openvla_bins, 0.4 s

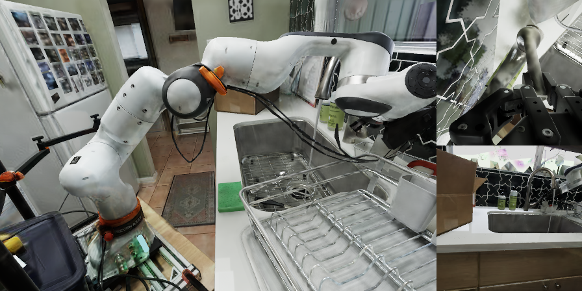R 489 -82 726, 30 12 95, -78 61 16, 18. Camera 683, -11 -89 -44

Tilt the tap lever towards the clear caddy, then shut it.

128 128 129 125 130 127 0
